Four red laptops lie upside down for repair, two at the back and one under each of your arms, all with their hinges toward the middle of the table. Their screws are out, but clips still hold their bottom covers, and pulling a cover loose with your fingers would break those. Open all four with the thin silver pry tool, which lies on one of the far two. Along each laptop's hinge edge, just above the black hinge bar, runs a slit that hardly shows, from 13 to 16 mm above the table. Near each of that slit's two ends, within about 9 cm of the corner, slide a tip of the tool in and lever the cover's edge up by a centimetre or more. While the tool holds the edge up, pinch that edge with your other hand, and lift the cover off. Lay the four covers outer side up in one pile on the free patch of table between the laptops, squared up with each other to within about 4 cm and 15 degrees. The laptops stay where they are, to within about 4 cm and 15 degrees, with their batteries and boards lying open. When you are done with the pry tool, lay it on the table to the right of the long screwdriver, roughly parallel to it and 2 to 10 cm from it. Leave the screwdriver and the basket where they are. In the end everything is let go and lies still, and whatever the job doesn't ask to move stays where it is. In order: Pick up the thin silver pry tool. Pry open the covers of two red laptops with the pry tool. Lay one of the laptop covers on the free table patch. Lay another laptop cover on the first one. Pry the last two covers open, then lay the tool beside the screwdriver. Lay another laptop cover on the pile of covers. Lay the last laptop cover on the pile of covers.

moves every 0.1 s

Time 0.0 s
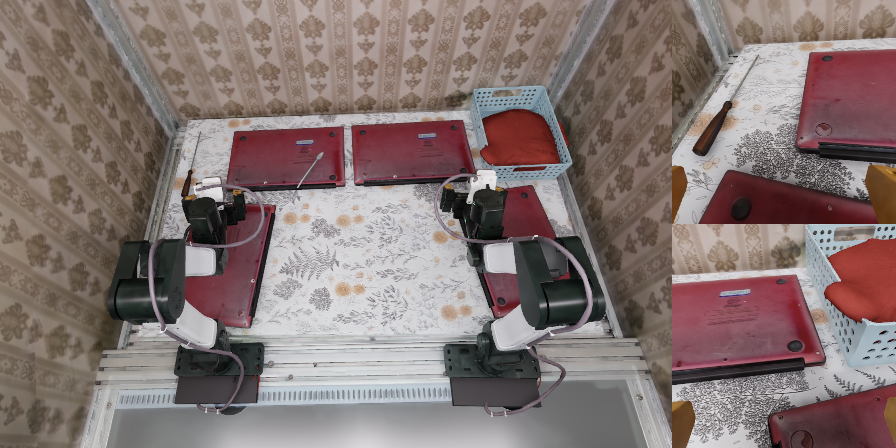C561 R565717389508534594600500491093 L409720391479534592598513518094

L512502507498504500460
L525505514496508499460
L537506521494512499460
L541505526493514498476
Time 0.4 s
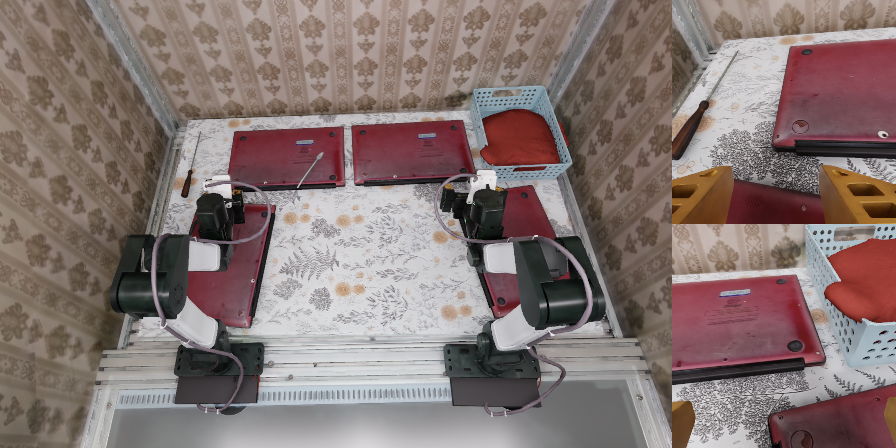C561 R565717389508534594600500491093 L416722394485538591599513510039

L542504526493514498486
L542506524492514498500
L544509523491515498500
L544510522491515498500
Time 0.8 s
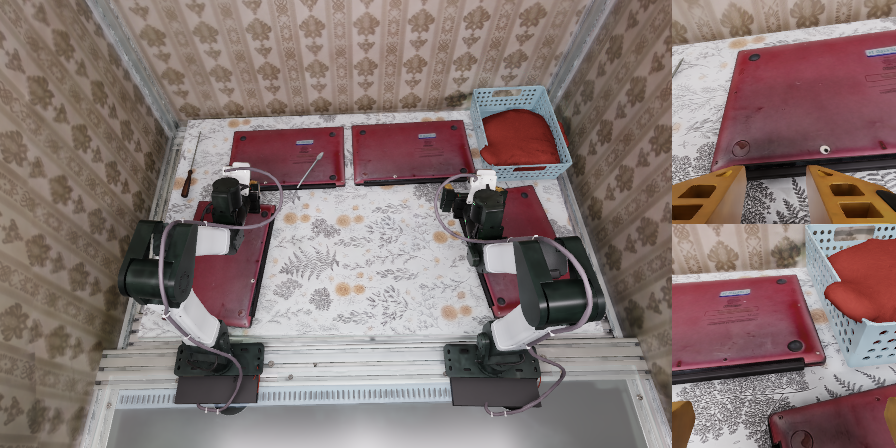C561 R565717389508534594600500491093 L428723402498544590599512496031

L532507516493511499500
L532507515493512499500
L535507517493513499500
L543507522492515498500
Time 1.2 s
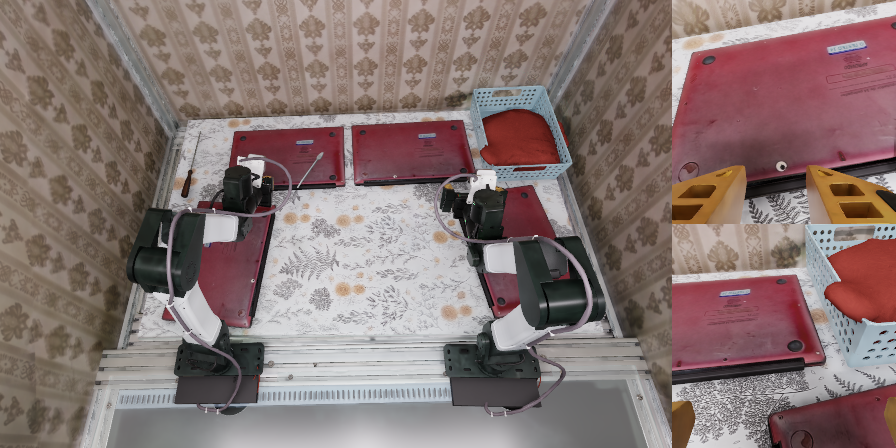C561 R565717389508534594600500491093 L437725407509550586598509485031

L534506516494512499500
L534506514493512499500
L535508515492513500500
L542508521492515500500
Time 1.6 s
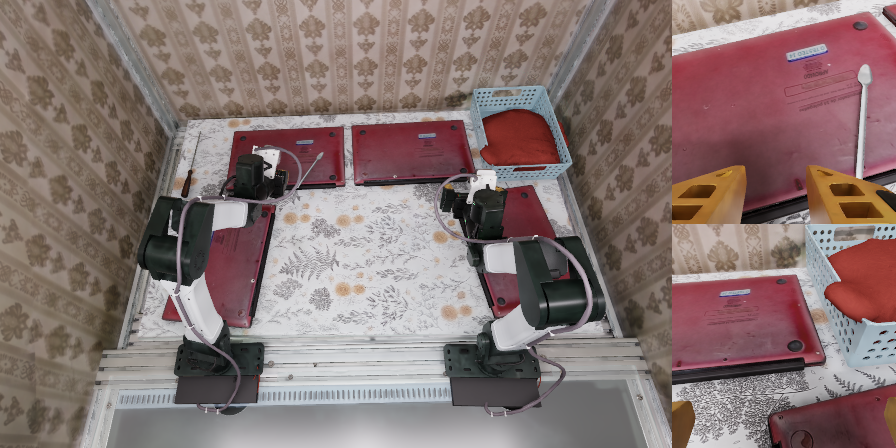C561 R565717389508534594600500491093 L447726413518554582596506474031

L544508520492516499500
L540509515492516500500
L534509511492514500500
L529508508493512500500
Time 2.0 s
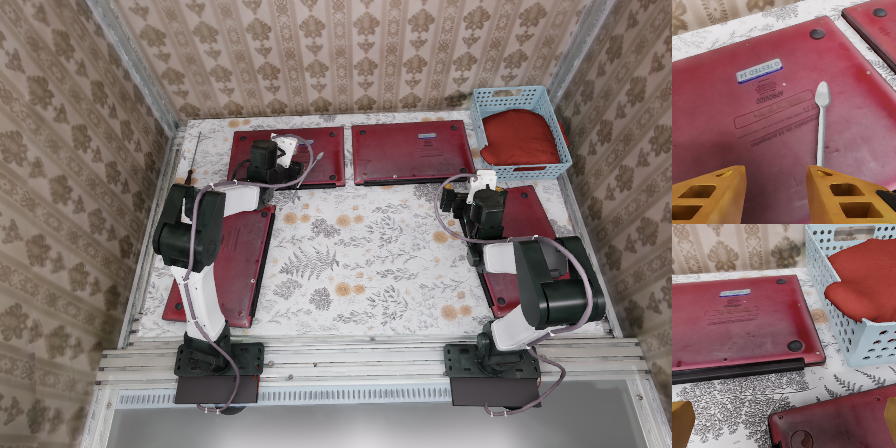C561 R565717389508534594600500491093 L457727419529559576593503462031

L521507504495509500500
L518507503495508500500
L516508503496507501500
L517506505497507500500
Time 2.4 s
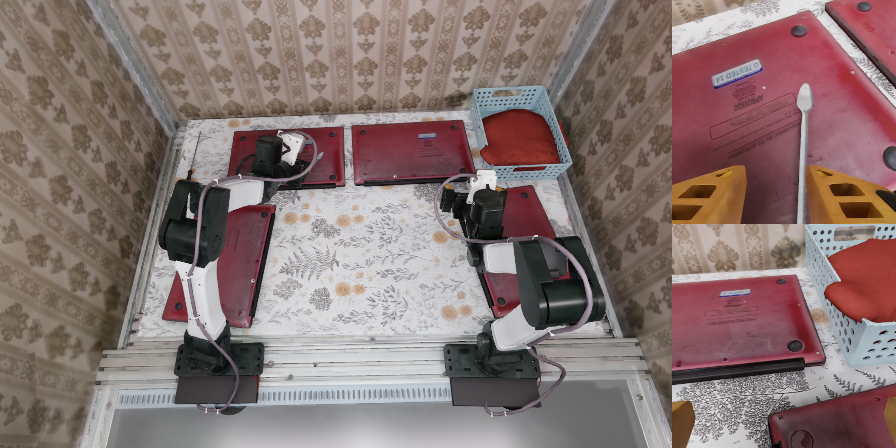C561 R565717389508534594600500491093 L460728420533561572591501458031

L517506505497507500500
L516505505497507500500
L513504504498506500500
L511506502499505501500
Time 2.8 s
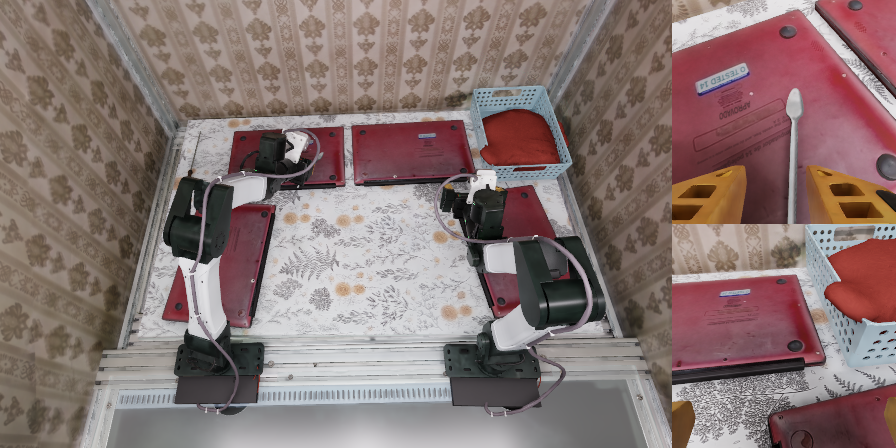C561 R565717389508534594600500491093 L463729421535562570589500455031

L510508501499505501500
L510508501499505501500
L508506502499504500500
L508502503500504500500
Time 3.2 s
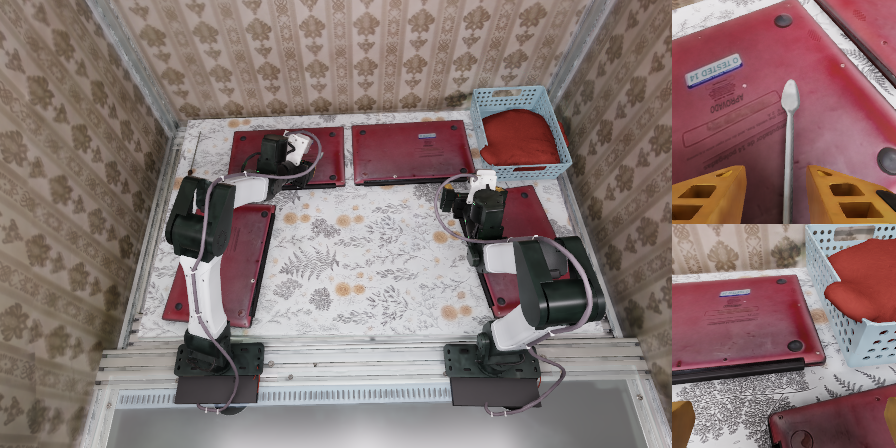C561 R565717389508534594600500491093 L463731421535564568589500454031

L508499503501503500500
L508499503501503500500
L507499503501503500500
L506500503501503500500
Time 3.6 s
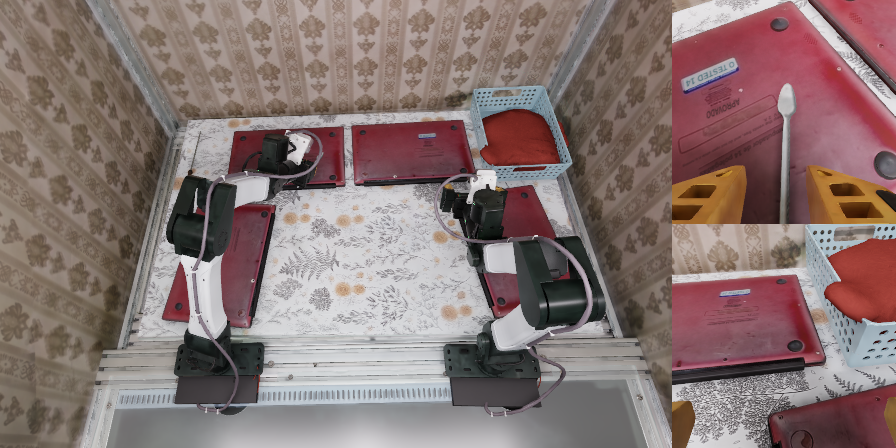C561 R565717389508534594600500491093 L464731421536563568588500453031

L504500501
L502501500
hold
hold
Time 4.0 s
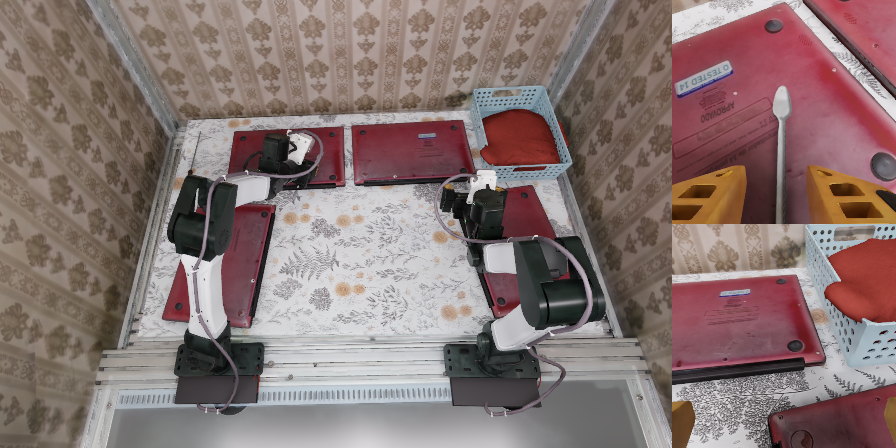C561 R565717389508534594600500491093 L465731421537563568588500452031

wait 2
L501505502
L502509504500501500500
L503514505
L504515505
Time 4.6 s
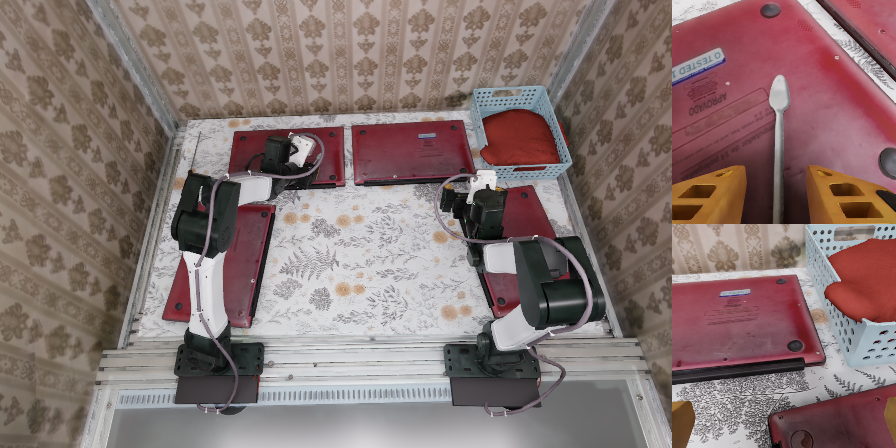C561 R565717389508534594600500491093 L465736421537565566587500451031

L503512506
L503509506503501499500
L502507506503500499500
L502510504
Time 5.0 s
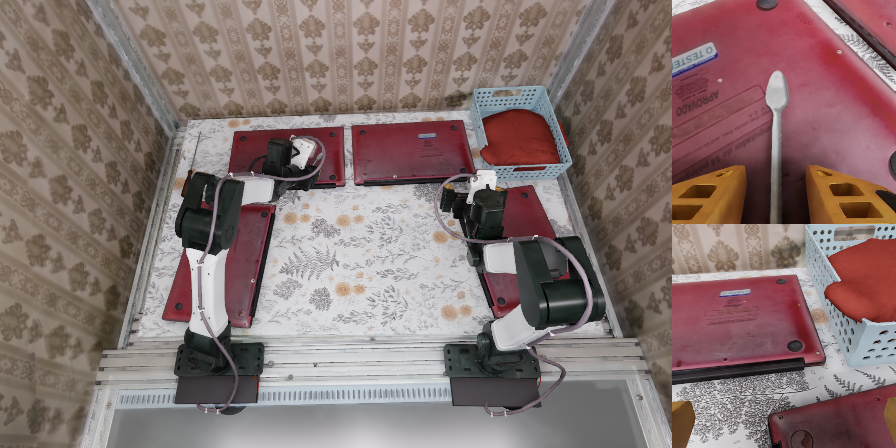C561 R565717389508534594600500491093 L466738423538564567587500450031

L501510502
L500510501
L499510500
L499510499
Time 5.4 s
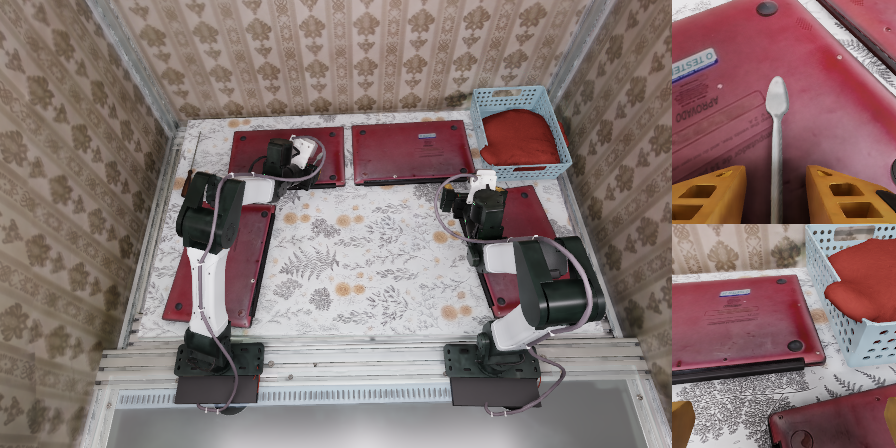C561 R565717389508534594600500491093 L466738423539563568587500450031

L499509499
L499509498
L498509498
L498509497
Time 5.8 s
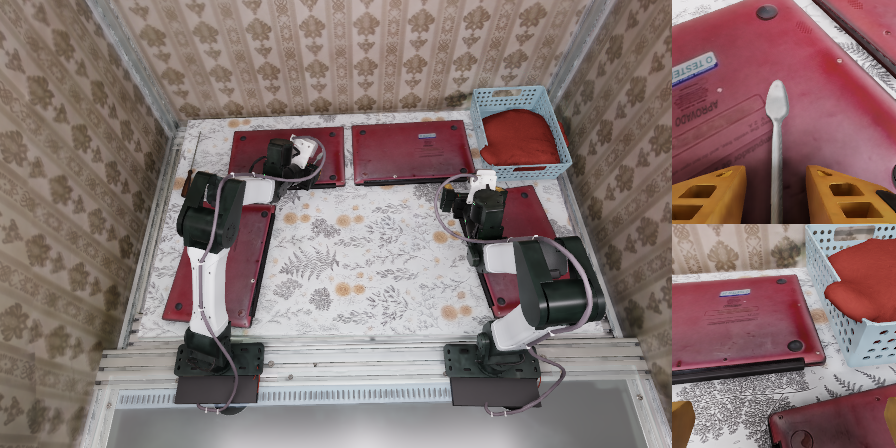C561 R565717389508534594600500491093 L467738424539562568587500450031

L498509497
L498509497
L498509497498499501470
L498509497498499501470
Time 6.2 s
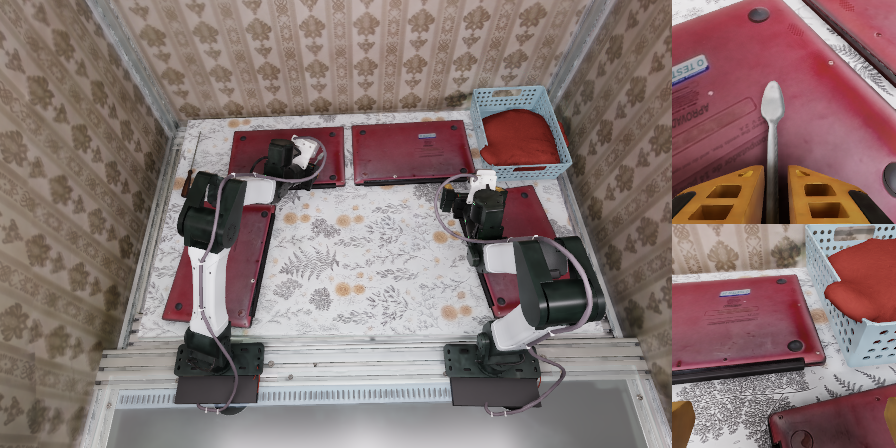C561 R565717389508534594600500491093 L468738424541561568586499449012

L494509498498498502489
L493509497497498501500
L493509497497498501500
L493509497498498501500
L494509497498498501496
L494509497497499501496
L494502497497499501496
L495496497497499501496
L497485493498497501496
L498476490498495501496
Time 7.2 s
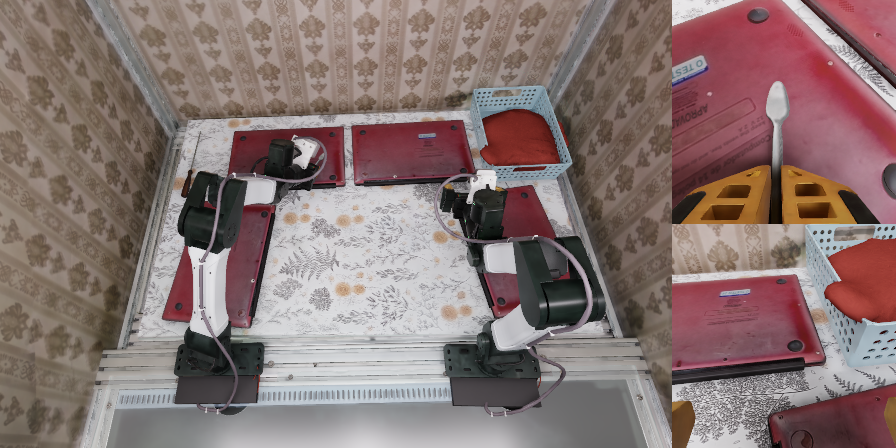C561 R565717389508534594600500491093 L468738424541561568586500449005

L500469482498488501496
L503463474499483500496
L507463466500478499496
L508464466503475497496
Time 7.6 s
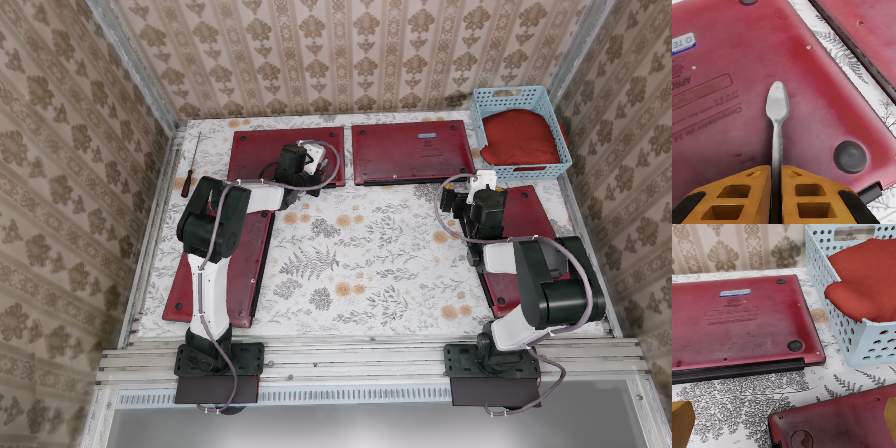C561 R565717389508534594600500491093 L473736415530565569591501459005

L505466469505471496496
L501467471507469496496
L499468473508467495496
L499469473509467495496
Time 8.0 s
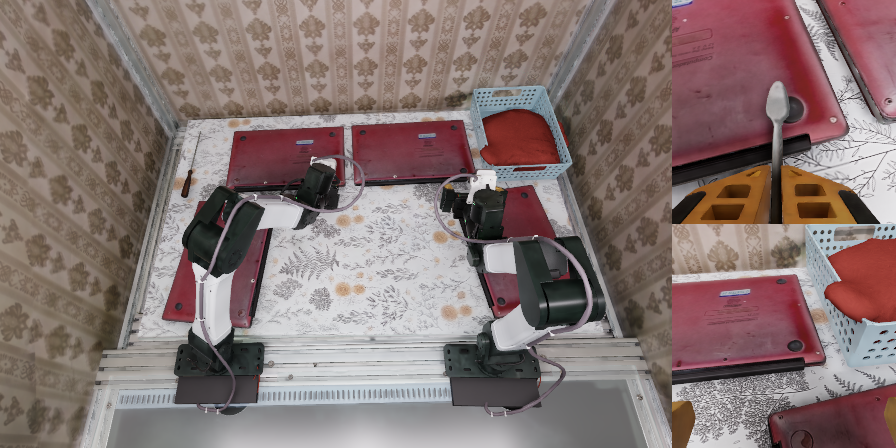C561 R565717389508534594600500491093 L480736404514565575598503480005

L493470483508474495496
L490475485508475495496
L488478486507477496496
L489481484506478496496
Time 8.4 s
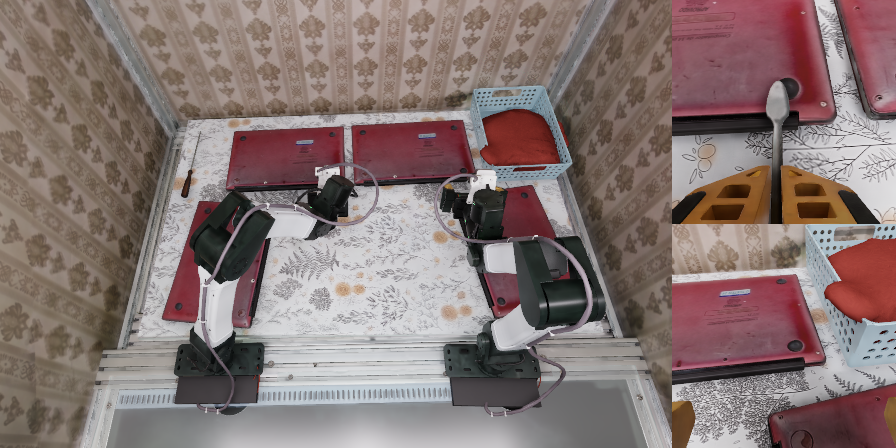C561 R565717389508534594600500491093 L482736399500562579600502499005

L492483486505483497496
L493486488505485497496
L490488492504486498496
L490490494504488499496
